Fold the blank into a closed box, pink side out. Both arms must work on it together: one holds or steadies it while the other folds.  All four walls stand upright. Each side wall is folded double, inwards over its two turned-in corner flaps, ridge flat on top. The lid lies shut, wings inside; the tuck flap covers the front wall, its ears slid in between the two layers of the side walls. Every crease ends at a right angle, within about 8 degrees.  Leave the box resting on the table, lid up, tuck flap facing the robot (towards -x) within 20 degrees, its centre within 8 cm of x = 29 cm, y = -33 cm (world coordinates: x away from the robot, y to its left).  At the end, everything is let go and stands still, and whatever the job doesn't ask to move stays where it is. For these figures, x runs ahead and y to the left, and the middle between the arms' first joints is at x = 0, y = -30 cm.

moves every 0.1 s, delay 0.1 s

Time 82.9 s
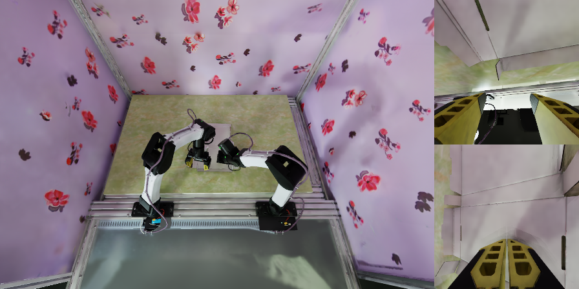C560 R507739364463583542592540502000 L478726341493589456597496476069

R507505498498501497500 L504497512523527494500
R507505498498501497500 L506497514524527493500
R507505498498501497500 L508497516524527492500
R507505498498501497500 L509496517524526491500
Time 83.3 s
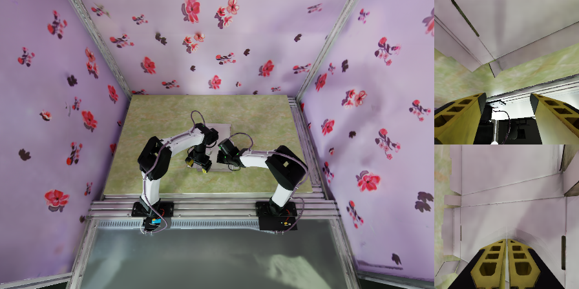C560 R507739364463583542592540502000 L478726340488594469588496452069

R507505498498501497500 L510496518525526491500
R507505498498501497500 L511495518525526491500
R507505498498501497500 L512494518525527491500
R507505498499501497500 L514494519525526490500
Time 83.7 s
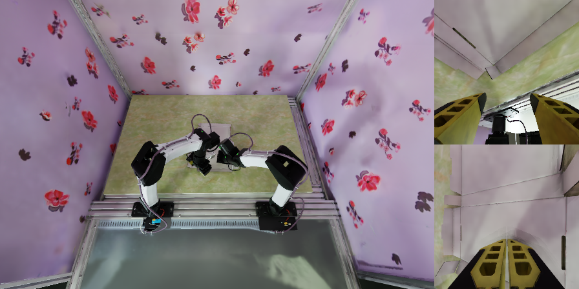C560 R507739364463583542592540502000 L479726340488598484573498432069

R507505498498501497500 L514493520525526490500
R507505498498501497500 L516493518525527490500
R508505498498501497500 L517492518525527490500
R507505498498501497500 L518491520526526489500
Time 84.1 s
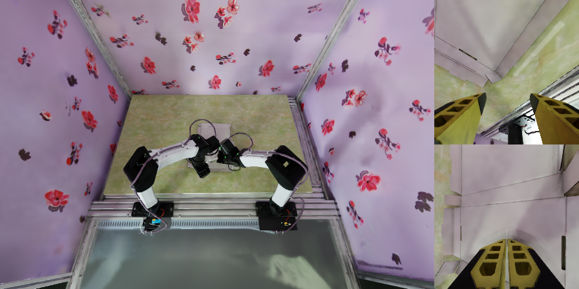C560 R507739364463583542592540502000 L479726340492600499554504416069

R507505498498501497500 L519489521526526488500
R507505498498501497500 L520488521526526487500
R507505498498501497500 L521487521526526487500
R507505498498501497500 L522486521526525487500
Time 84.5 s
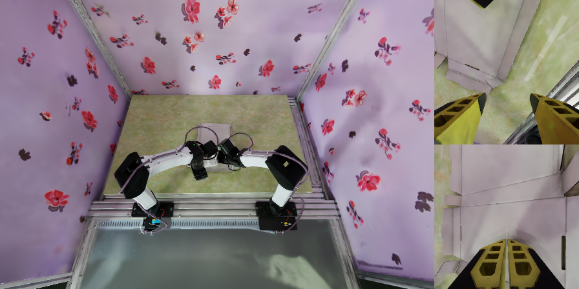C560 R507739364463583542592540502000 L480726340500599512531512406069

R507505498498501497500 L523485522526525486500
R507505498498501497500 L524484521527525486500
R507505498498501497500 L524482521527526486500
R507505498498501497500 L524492520523518487500
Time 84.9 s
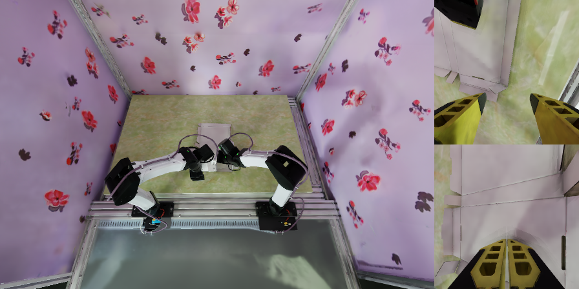C560 R507739364463583542592540502000 L481727341511597523508522403069

R507504498499501497500 L523501520519511488500
R507505498498501497500 L521507519515505489500
R507505498498501497500 L520506518514502490500
R507505498498501497500 L520504518513501490500
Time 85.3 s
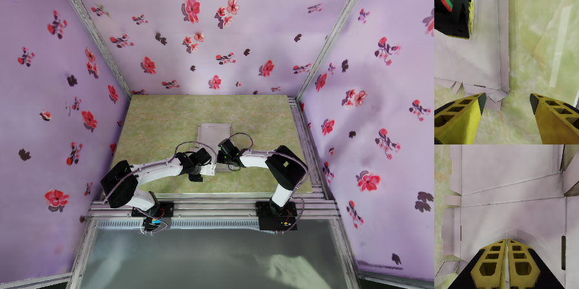C560 R507739364463583542592540502000 L482731341517595528497529404069

R507505498498501497500 L519501517512500491500
R507505498498501497500 L518500516511500491500
R507505498498501497500 L517499516511499492500
R507505498498501497500 L515499515511499492500
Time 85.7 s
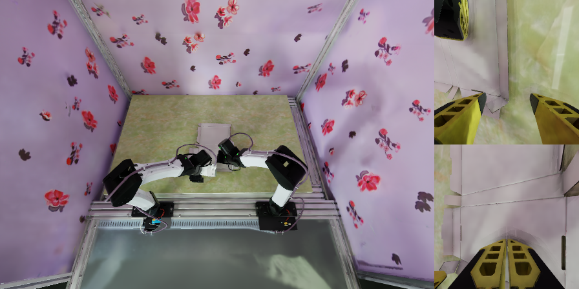C560 R507739364463583542592540502000 L483734342519594529496530405069

R507505498498501497500 L515499514510499492500
R507505498498501497500 L514499514511499492500
R507504498499501497500 L515499514510499492500
R507505498498501497500 L514497514510499493500
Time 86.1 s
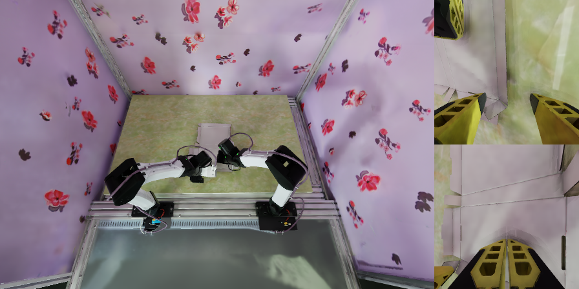C560 R507739364463583542592540502000 L483737342519594529496531405069

R507505498498501497500 L515493514510499493500
R507505498498501497500 L515493514510499493500
R507505498498501497500 L515493515510499493500
R507505498498501497500 L515493515510499493500
R507505498498501497500 L515492515510499493500
R507505498498501497500 L515492514510499493500
R507505498498501497500 L515493514510499493500
R507505498498501497500 L513488513510499493500
R507505498498501497500 L512483512510499493500
R507505498498501497500 L512483512510499493500
R507505498498501497500 L512483512510499493500
R507505498498501497500 L513485514510499493500
R507505498498501497500 L514487517510499493500
R507505498498501497500 L514488517510499493500
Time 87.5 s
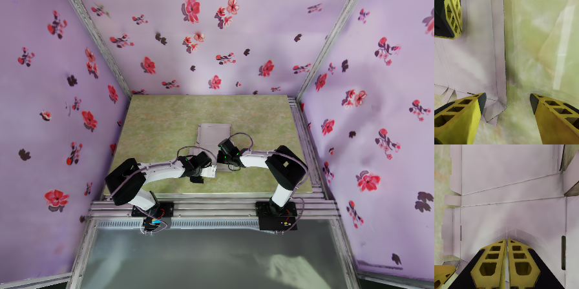C560 R507739364463583542592540502000 L483737342519594530496531405069

R507505498498501497500 L515490519509499492500
R507505498498501497500 L517491520509499492500
R507505498498501497500 L517492520509499493500
R507505498498501497500 L516492518508499493500
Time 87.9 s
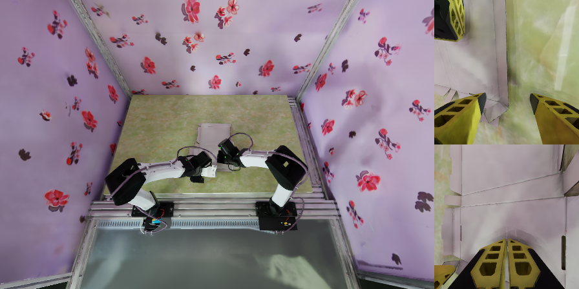C560 R507739364463583542592540502000 L484737343520593531495532405069

R507505498498501497500 L515492517508499493500
R507505498498501497500 L514491517508499493500
R507505498498501497500 L514492517508499493500
R507505498498501497500 L514492516508499493500
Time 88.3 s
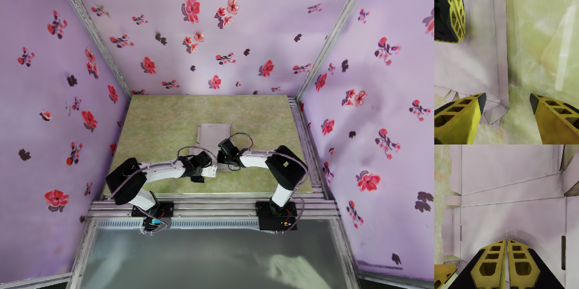C560 R507739364463583542592540502000 L485737343520593531495533406069

R507505498498501497500 L512492515507498494500
R507505498498501497500 L510493512506498495500
R507505498498501497500 L507495509504499496500
R507505498498501497500 L505496506503499497500
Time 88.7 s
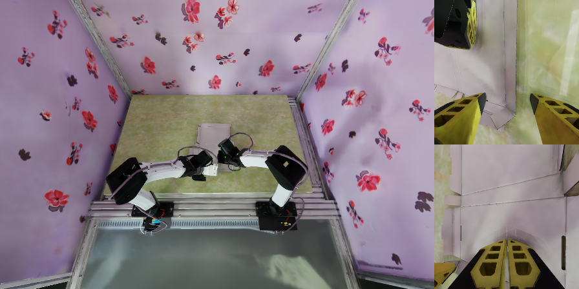C560 R507739364463583542592540502000 L487736346524590535497537407069

R507505498498501497500 L503498503
R507505498498501497500
R507505498498501497500
R507505498498501497500
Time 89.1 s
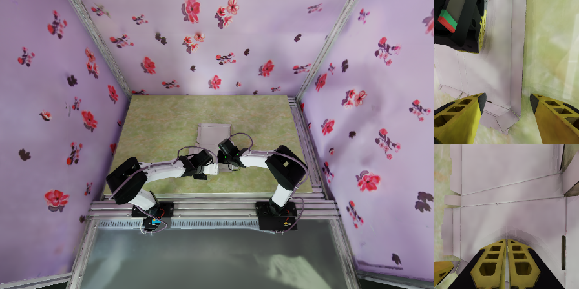C560 R507739364463583542592540502000 L488735348525589538498540408069

R507505498498501497500 L499501498
R507505498498501497500 L499501498
R507505498498501497500 L499501498
R507505498498501497500 L499501498
R507505498498501497500 L499501498
R507505498498501497500 L499501499
R507505498498501497500
R507505498498501497500
R507505498498501497500
R507505498498501497500
R507505498498501497500
R507505498498501497500
R507505498498501497500 L498504498499500501485
R507505498498501497500 L497507497499499501485
R507505498498501497500 L497507497499499501492
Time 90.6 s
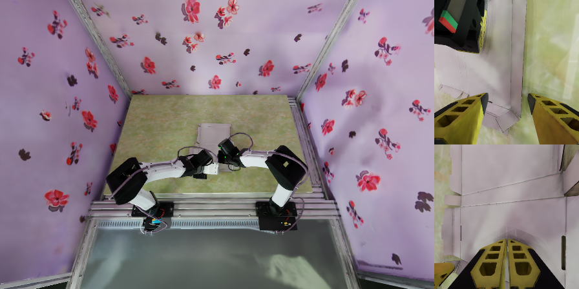C560 R507739364463583542592540502000 L488735348525589538498540408058

R507505498498501497500 L497507498
R507505498498501497500 L498504499
R507505498498501497500 L499503500
R507505498498501497500 L499503500
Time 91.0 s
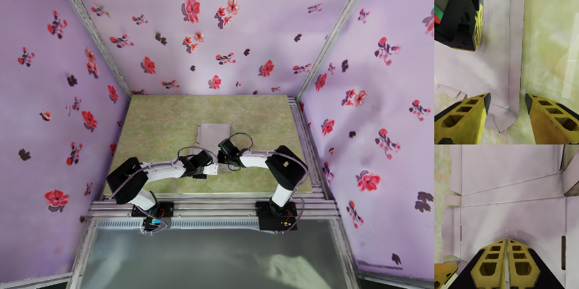C560 R507739364463583542592540502000 L487736347525589537498539408054

R507505498498501497500 L499503500500500500460
R507505498498501497500 L499502500500500500460
R507505498498501497500 L500501500501500499465
R507505498498501497500 L501499501501500499484
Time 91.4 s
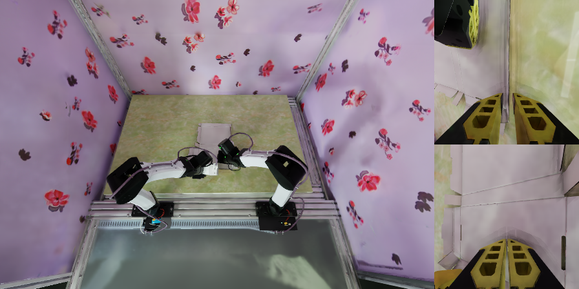C560 R507739364463583542592540502000 L487737347524590537498538408009

R507505498498501497500
R507505498498501497500
R507505498498501497500
R507505498498501497500
R507504498498501497500 L501499502492500499499
R507504498498501497500 L501499503484500499499
R507505497498501497500 L501499504476500500499
R507505497498501497500 L501500503472501500499
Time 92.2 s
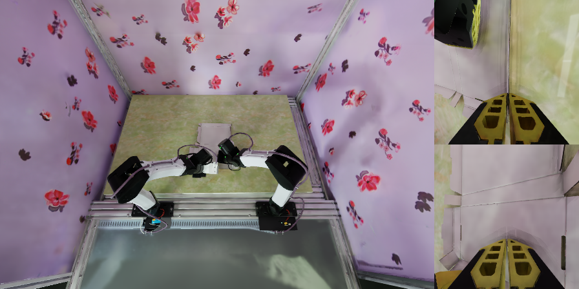C560 R507739365463583542592540501000 L487737348524592531499532405001

R506505496498500497500 L501500500471502500499
R504505495498500497500 L500501497470502500499
R504505495498500498500 L499501496478502500499
R504504495498500498500 L499501495486502500499
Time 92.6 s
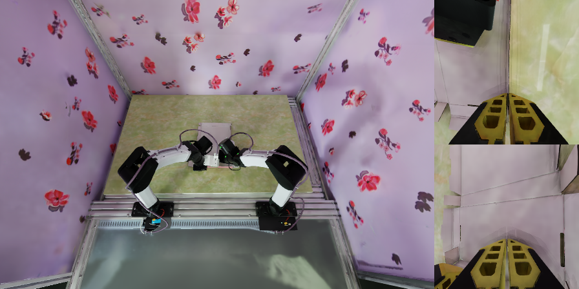C560 R508739365464583543592540501000 L488737350524597506500506400001

R504504495498500498500 L499501494493501500499
R504504495498500498500 L499501495494501500499
R504505495498500498500 L499501495494501500499
R504504495498500498500 L499501495494501500499
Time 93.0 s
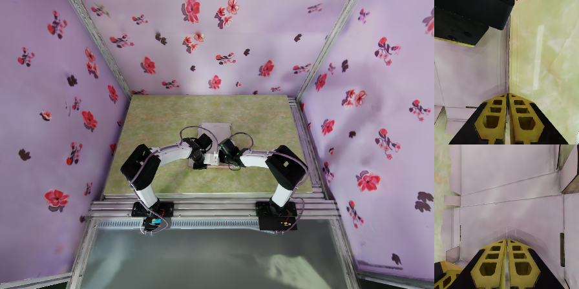C560 R508739365464583543592540501000 L488737350524597502500502400001

R504504495498500498500 L499501495495501500499
R504505495498500498500 L499501495496501500499
R504505495498500498500 L499501495497501500499
R504504495498499498500 L500501496
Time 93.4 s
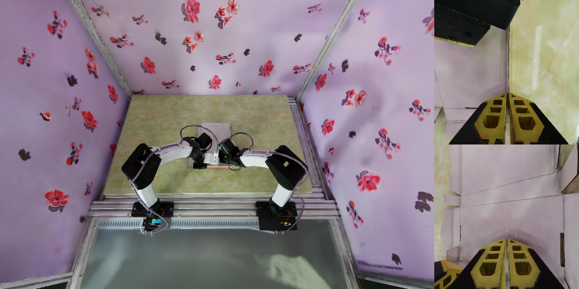C560 R508739365464583543592540501000 L488737350525597500499500400001

R504504495498500498500 L500501496
R503504495498500498500 L500501496
R503504495498500498500 L500501496
R504505495498500498500 L499501496
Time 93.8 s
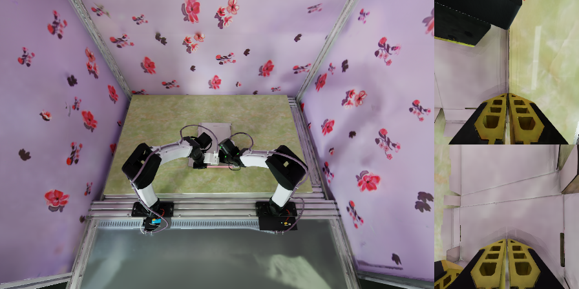C560 R508739365464583543592540501000 L488737350525597499499499400001

R503505495498500498500 L499501496498500500540
R504506495498500498500 L500501496498500500540
R504506495498500498500 L498494497499500501539
R503506495498500498500 L496487500501500500515
R503506495498500498500 L494475501502500500507
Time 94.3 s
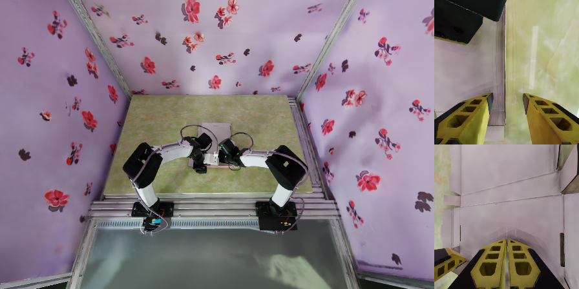C560 R508739365464583543592540501000 L487738348524597495499495400050

R504506495498500498500 L493464504
R504506495498500498500 L492450507504500498500
R504506495498500498500 L491441507505501497500
R503506495498500498500 L492449505505501498500
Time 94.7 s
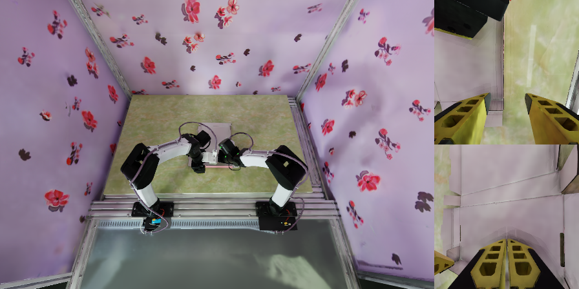C560 R508739365464583543592540501000 L485732349523597494501493400054

R504506495498500498500 L492463500504501499500
R503506495498500498500 L493476498503502500500
R504506495498500498500 L493483506501493499530
R503506495498500498500 L495483516501485498530
